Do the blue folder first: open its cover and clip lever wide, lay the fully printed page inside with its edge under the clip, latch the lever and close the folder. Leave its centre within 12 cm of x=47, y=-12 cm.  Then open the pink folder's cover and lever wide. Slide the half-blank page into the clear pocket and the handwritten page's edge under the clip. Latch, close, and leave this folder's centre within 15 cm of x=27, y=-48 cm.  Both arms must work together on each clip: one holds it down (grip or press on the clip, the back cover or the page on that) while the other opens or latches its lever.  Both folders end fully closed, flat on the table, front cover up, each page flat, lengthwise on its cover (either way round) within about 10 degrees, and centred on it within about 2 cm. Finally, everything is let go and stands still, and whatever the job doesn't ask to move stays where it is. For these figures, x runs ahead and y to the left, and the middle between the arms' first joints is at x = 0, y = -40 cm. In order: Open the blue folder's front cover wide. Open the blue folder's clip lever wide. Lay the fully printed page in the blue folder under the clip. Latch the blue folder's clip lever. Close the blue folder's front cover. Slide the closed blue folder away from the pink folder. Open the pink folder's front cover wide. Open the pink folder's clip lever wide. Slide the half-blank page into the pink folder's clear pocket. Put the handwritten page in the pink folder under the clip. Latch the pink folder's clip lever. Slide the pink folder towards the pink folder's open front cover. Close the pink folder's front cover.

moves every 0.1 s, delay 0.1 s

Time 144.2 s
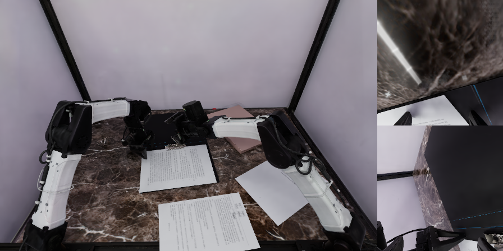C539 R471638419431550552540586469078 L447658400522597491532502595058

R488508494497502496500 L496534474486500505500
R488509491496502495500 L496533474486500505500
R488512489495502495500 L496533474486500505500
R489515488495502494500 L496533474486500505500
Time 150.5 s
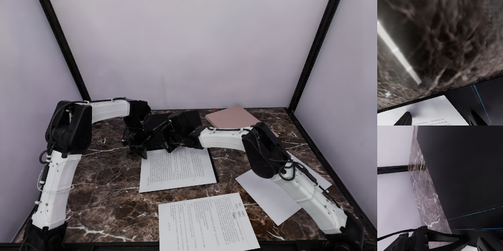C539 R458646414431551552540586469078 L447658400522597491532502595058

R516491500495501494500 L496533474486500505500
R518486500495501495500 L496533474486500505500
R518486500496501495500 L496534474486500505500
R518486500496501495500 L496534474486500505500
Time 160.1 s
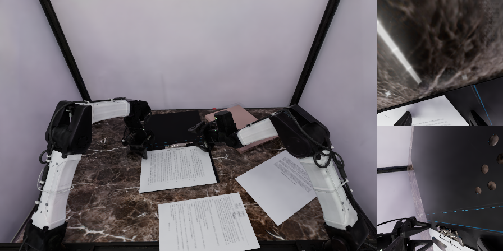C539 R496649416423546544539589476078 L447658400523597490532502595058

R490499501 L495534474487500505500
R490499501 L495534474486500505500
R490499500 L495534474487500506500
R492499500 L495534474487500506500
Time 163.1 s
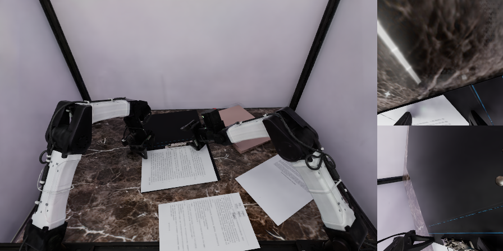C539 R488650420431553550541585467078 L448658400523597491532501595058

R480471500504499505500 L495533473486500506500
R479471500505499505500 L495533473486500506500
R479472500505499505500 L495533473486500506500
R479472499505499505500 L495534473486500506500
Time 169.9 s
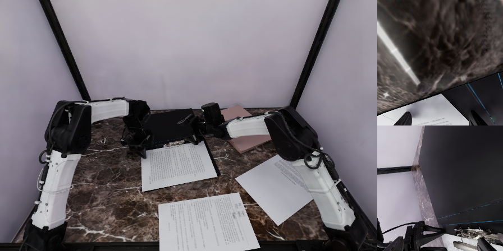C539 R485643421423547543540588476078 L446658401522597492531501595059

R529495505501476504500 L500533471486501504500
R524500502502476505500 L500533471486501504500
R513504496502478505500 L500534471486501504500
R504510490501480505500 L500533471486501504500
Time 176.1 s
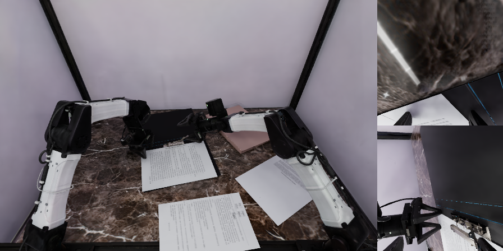C539 R485643420412543519542590488078 L446658401522597492531501595059

R503499503 L500533471486501504500
R503500504 L500534471486501504500
R503500503 L500533471486501504500
R503500503 L500533470486501504500
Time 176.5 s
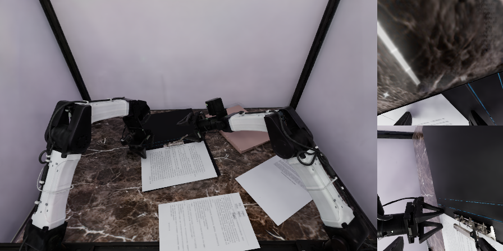C539 R484642419412543518541590489078 L446658401522597492531501595059

R503501504 L500533471486501504500
R503501504 L500533471486501504500
R503502503 L500533471486501504500
R502503502 L500533470486501504500
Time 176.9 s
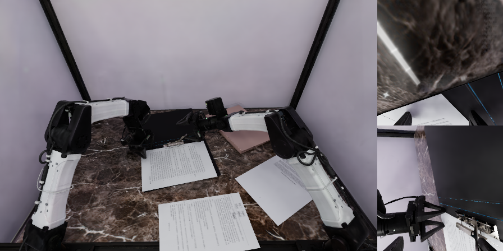C539 R484641419411542518541591489078 L446658401522597492531501595059

R502504502 L500533470486501504500
R502504502 L500533470486501504500
R502504502 L500534470486501504500
R502504502 L500534470486501504500
R502504502 L500533470486501504500
R499502502500503499500 L500533470486501504500
R495501501500504499500 L500534470486501505500
R491500501500506498500 L500534470486501505500
R488499501500507498500 L500533470486501504500
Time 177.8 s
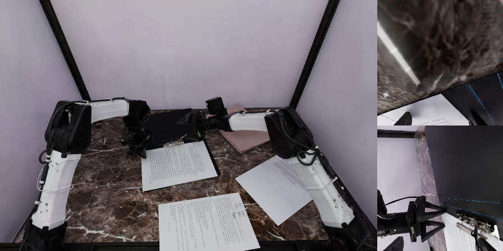C539 R484641420411542518540591489078 L446658401522597492531501595059

R486497501500509497500 L499534470485501505500
R482496499500509497500 L499533470485502505500
R480496497500509497500 L499533469485502505500
R478496495499508497500 L499533469485502505500
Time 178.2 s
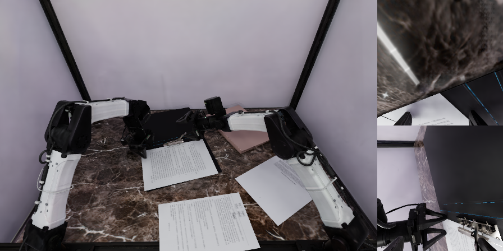C539 R483640422414544525541590486078 L446658401522597492531501595059

R478497493499508497500 L499533469485501505500
R477499491498508497500 L499533469485501505500
R478502490498509496500 L499533468485501505500
R478505490497509495500 L499533468485502505500
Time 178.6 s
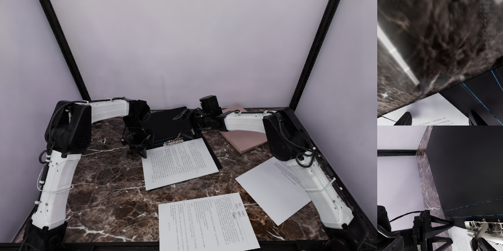C539 R480638423417544532541590483078 L447658401522597492530500595059

R478507490496509495500 L498533468485502505500
R478508490496510495500 L498533468485502505500
R479511491496510495500 L498533468485502505500
R479514492497511496500 L498533468485502505500
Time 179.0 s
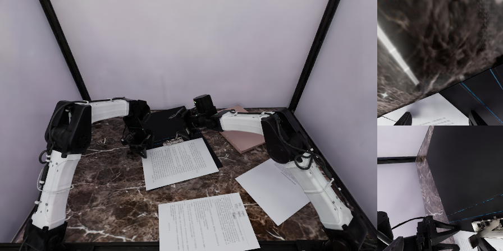C539 R476636423421547539542588478078 L447658401522597492530500595059

R479515493497510497500 L498533468485502505500
R478516493497510497500 L498533468485502505500
R478519493497508497500 L498533468485502505500
R478521492497507496500 L498533468485502505500
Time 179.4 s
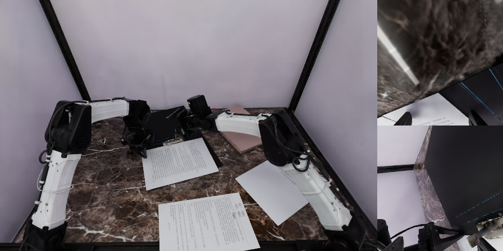C539 R472636422426550545542586473078 L447658402522597493530500595059

R480523492497505496500 L498533468485502505500
R481525492498505496500 L498533468485502505500
R484527493498504496500 L498533468485502505500
R485528493498503496500 L498533468485502505500
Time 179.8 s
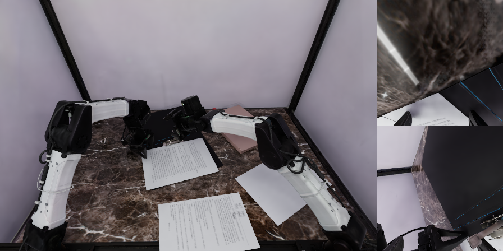C539 R469637422429553547543585469078 L447658401522597493530500595059

R487529493498502496500 L498533468485502505500
R489531492498501495500 L498533468485502505500
R491535491497502494500 L498533468485502505500
R496548490494502491500 L498533468485502505500
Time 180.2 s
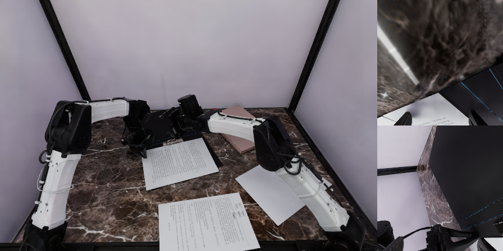C539 R465633422427549548540587472078 L447658401522597492530500595059

R499555489493502490500 L498533468485502505500
R500558489492502489500 L498533468485502505500
R502557489492502489500 L498533468485502505500
R502556489492502489500 L498533468485502505500
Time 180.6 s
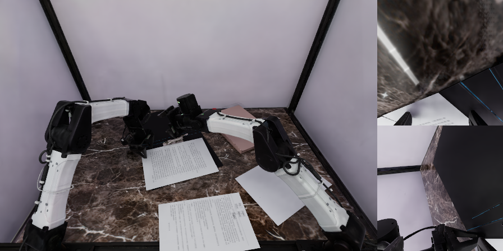C539 R464632422427548549539588473078 L447658401522597492530500595059

R502555489492502489500 L498533468485502505500
R502555489492502489500 L498533468485502505500
R502552489492502490500 L498533468485502505500
R503539491494501492500 L498533468485502505500
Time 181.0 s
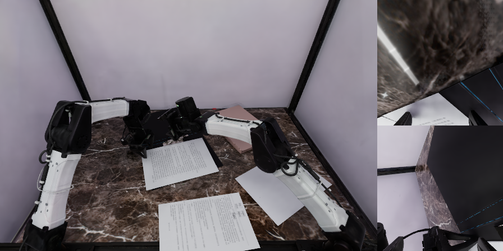C539 R463638421429552548542586470078 L447658401522597492530500595059

R504518495496501496500 L498533468485502505500
R505505499 L498533468485502505500
R505505499 L498533468485502505500
R505505499 L498533468485502505500
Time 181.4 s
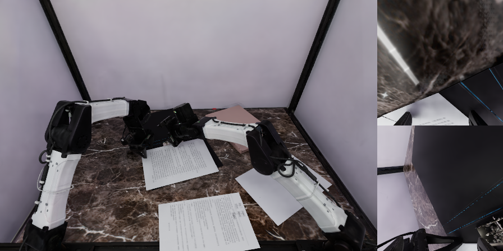C539 R463644420431555547545583468078 L447658401522597492530500595059

R505505499 L498533468485502505500
R504505499 L498533468485502505500
R504505499 L498533468485502505500
R504504499 L498533468485502505500
R507492502500493500500 L498533468485502505500
R510479506501485503500 L498533468485502505500
R521476510502477504500 L498533468485502505500
R532474515503473505500 L498533468485502505500
R542475519505472506500 L497533468485502506500
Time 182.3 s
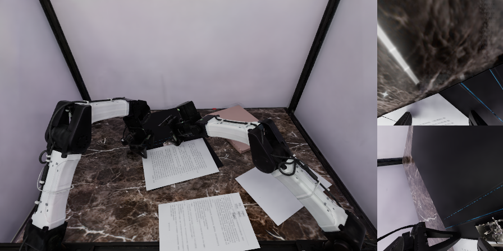C539 R465644420425555537547584471078 L447658401523597492530500595059

R546475520506471507500 L496533469485501506500
R532475512507476507500 L496533469485501506500
R523476507508475508500 L496533469485501506500
R518482506509474510500 L496533469485502506500
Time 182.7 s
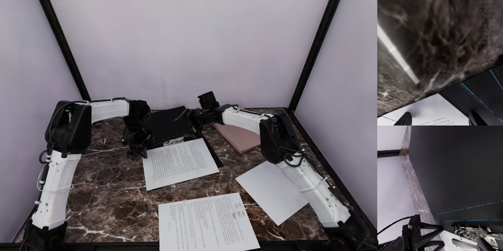C539 R483643428420555523550583476078 L447658401523597492530500595059

R516492506508478509500 L496533469485502506500
R523503509507484508500 L496533469485502506500
R530510513506490506500 L496533469485501506500
R528509517507492506500 L496533469485501506500
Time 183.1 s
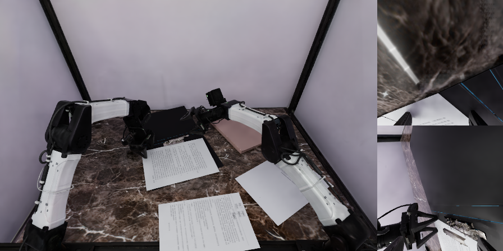C539 R490644430415552511550585484078 L447658401523597492530500595059

R517509513508493506500 L496533469485501506500
R506511508508493506500 L496533469485502506500
R498508502508493506500 L496533469485502506500
R495506500509493507500 L496533469485502506500
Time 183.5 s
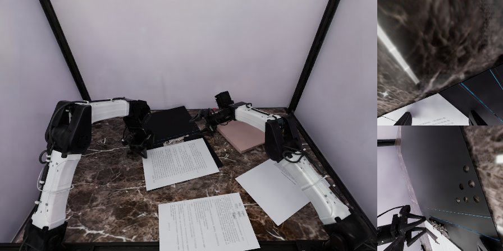C539 R499650433415552510550585484078 L447658401523597492530500595059

R497513497508495506500 L496533469485501506500
R500519495506496504500 L496533469485501506500
R501519490505497501500 L496533469485501506500
R503520488503498500500 L496533469485502506500
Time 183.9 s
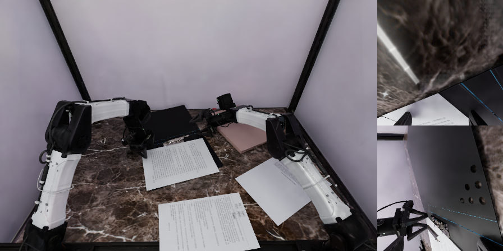C539 R499650433411545510545589491078 L447658401523597492530500595059

R504521484 L496533469485502506500
R505522482 L496533469485502506500
R505522481498499497500 L496533469485501506500
R505523480497499497500 L496533469485501506500
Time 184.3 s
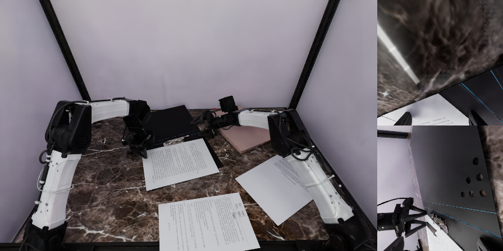C539 R500649430410543512543590496077 L447658401523597492530501595059

R505523479496499497500 L496533469485501506500
R505523478496499497500 L496533469485502506500
R504524477495499497500 L496533469485502506500
R504523476495499497500 L496533469485502506500
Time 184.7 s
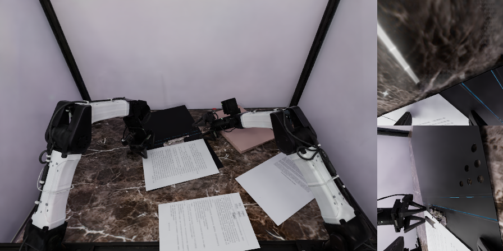C539 R502649426410542513542590498077 L447658401524597492531501595059

R502523481494499496500 L496533469485501506500
R501524481494498496500 L495533470486501507500
R500524481494498496500 L495533470486501507500
R500524479494498496500 L496533470486502507500
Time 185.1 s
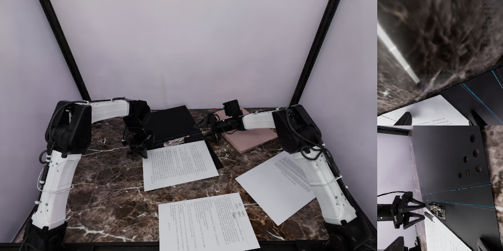C539 R503649424410542513542591498077 L447658401524597492531501595059

R500524477493498496500 L496533469485502506500
R500524477493498496500 L496533470485502506500
R499524477493498496500 L496533470485501506500
R498524478493498496500 L496533470486501506500
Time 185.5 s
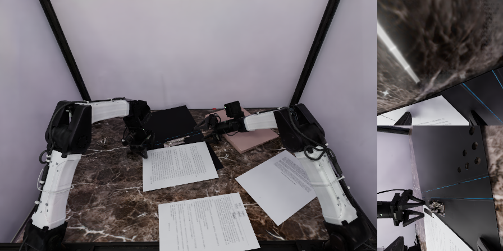C539 R504649421410542514542591499077 L448658401524597491531501595059

R497524481493498496500 L496533470486501506500
R496524483493498496500 L495533470486502507500
R496524484493498496500 L495533470486502506500
R496524484493498496500 L495533470486502506500
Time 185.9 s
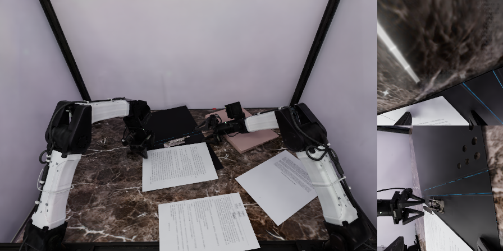C539 R505649420410542514542591499077 L448658401524597491531501595059

R496524484493498496500 L496533470486501506500
R496524484493498496500 L496533470486501506500
R496524484492498496500 L495533470486501506500
R496524484492498496500 L495533470486502506500
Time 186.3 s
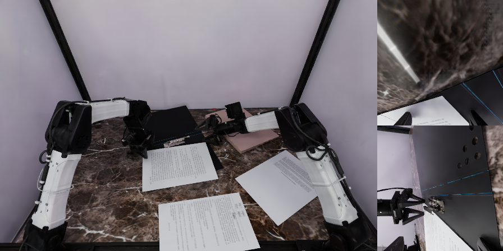C539 R505649420410542514542591500077 L448658401524597491531501595059

R497511491492498496500 L495533470486502507500
R498498497492498496500 L495533470486502507500
R504486493492498496500 L495533470486501506500
R509475489495498497500 L496533470486501506500
R517473479 L496533470486501506500
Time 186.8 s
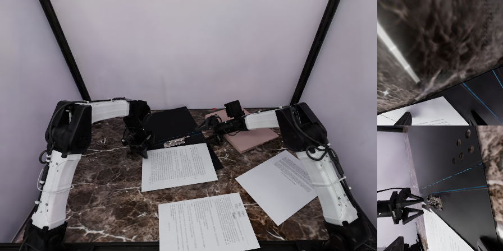C539 R505649419412546510545589492078 L448658401524597491531501595059

R523471471502499500500 L496533470486501506500
R522470475505499501500 L495533470486502506500
R522472479509500503500 L495533470486502507500
R520474483512500504500 L495533470486502507500
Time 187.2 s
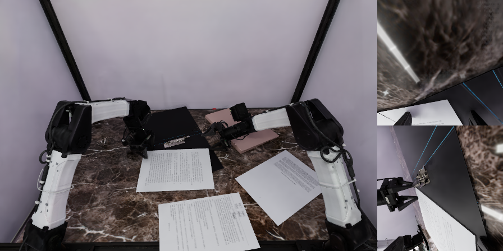C539 R513649406414551505550585482078 L448658401524597491531501595059

R520477482513500504500 L495533470486501506500
R519477485514500504500 L495533470486501506500
R516478490515500504500 L496533470486501506500
R513478494515499504500 L495533470486501507500
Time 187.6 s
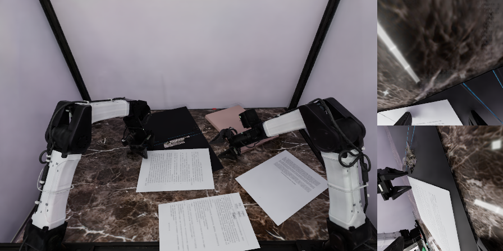C539 R521650395415553506551584480078 L448658401524597491531501595059

R509479499514499504500 L495533470486502507500
R504483504514499504500 L496533470486502506500
R500487507514499504500 L496533470486502506500
R498490508513499504500 L495533470486501506500
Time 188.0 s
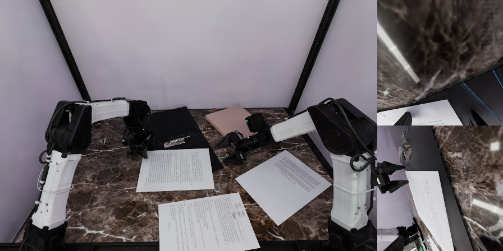C539 R525650390416553508551584481078 L448658401524597491531501595059

R498491509511499504500 L495533470486501507500
R497494509510499503500 L495533470486501507500
R496497510509499503500 L496533470486501506500
R495500509508499502500 L495533470486502506500
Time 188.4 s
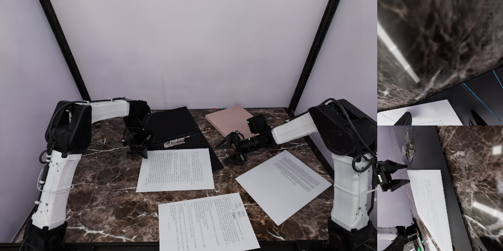C539 R525650389415551509550585485078 L448658401524597491531501595059

R495503509508499502500 L495533470486502506500
R495504509507499502500 L495533470486502507500
R496504510506499502500 L495533470486501507500
R496504510506499501500 L495533470486501506500
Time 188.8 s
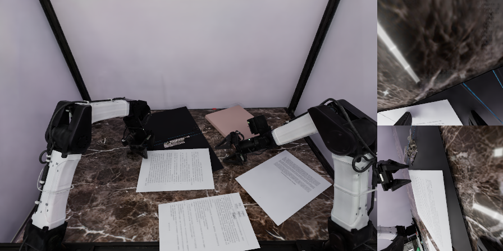C539 R525650389414550510549586487078 L448658401524597491531501595059

R496504509505499501500 L495533470486501506500
R496504509505499501500 L495533470486502506500
R497504509505500501500 L495533470486502507500
R497504509505500500500 L495533470486501507500
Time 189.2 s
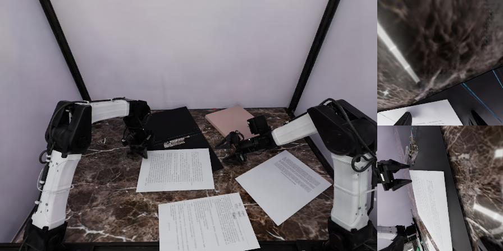C539 R524650390414549511548587488078 L448658401524597491531501595059

R498504507504500500500 L496533470486501506500
R498504507503500500500 L495533470486501506500
R498504506 L495533470486502506500
R499504505 L495533470486502507500
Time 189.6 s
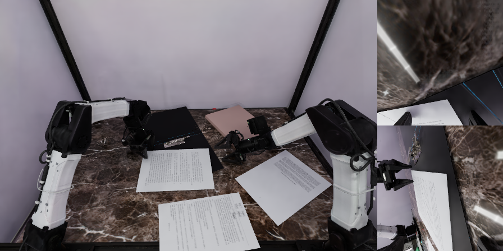C539 R524650391413548511547588490078 L448658401524597491531501595059

R500504504 L495533470486502507500
R501504503 L496533470486501506500
R501504503 L495533470486501506500
R497503501 L496533470486501507500
R494503499 L495533470486502507500
R491502496 L495533470486502506500
R489502493 L495533470486502506500
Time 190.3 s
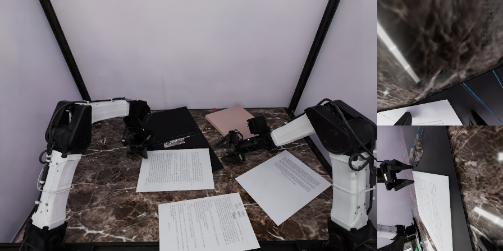C539 R523650391413547512546588492078 L448658401524597491531501595059

R489503488 L495533470486501506500
R490503483 L496533470486501507500
R491503479497500499500 L495533470486501507500
R491503475496500498500 L495533470486501506500
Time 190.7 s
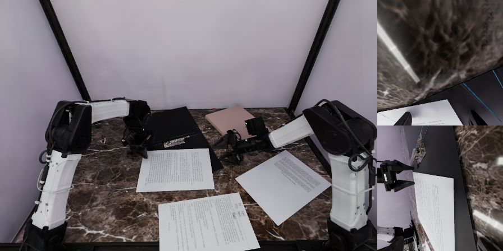C539 R521650391413547515547588495078 L448658401524597491531501595059

R491503471495499498500 L495533470486502506500
R490504467493498498500 L496533470486502506500
R488504463491497499500 L495533470486502507500
R487503461490496500500 L495533470486501507500
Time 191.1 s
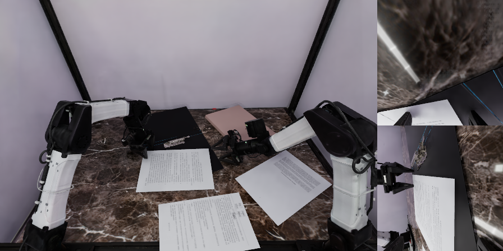C539 R521650390414548520548588497078 L448658401524597491531501595059

R486504459490496500500 L496533470486501506500
R485504458490495500500 L496533470486501506500
R485504458490495500500 L496533470486502506500
R485504458490495500500 L496534470486502506500
